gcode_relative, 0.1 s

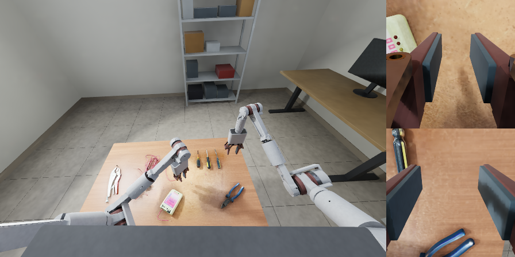R 596 -217 129, 0 -1 -100, 4 -100 1, 45. L 453 89 86, 0 0 -100, 71 -71 0, 23. Base. Camera 114 0 816, 71 3 -70, 1 -100 -3

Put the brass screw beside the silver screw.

T1 G91 G1 X0.0 Y0.0 Z0.0 A0.0 B0.0 C0.0 S46.2
T2 G91 G1 X-0.4 Y2.4 Z-0.4 A-0.5 B0.0 C0.0 S24.5
